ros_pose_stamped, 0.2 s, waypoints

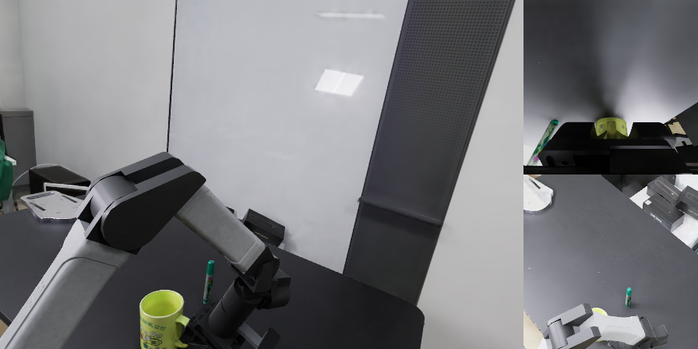R 326 -38 52, -2 41 -91, -100 -6 -1, 14. Camera -99 -365 559, 86 43 -28, 48 -87 14
pose: {position: {x: 0.3264, y: -0.0382, z: 0.0516}, orientation: {x: -0.714, y: 0.669, z: 0.149, w: 0.144}}
gripper: {position: 0.0145}

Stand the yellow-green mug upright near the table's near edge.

pose: {position: {x: 0.3275, y: -0.0356, z: 0.0517}, orientation: {x: -0.708, y: 0.668, z: 0.163, w: 0.161}}
gripper: {position: 0.0000}
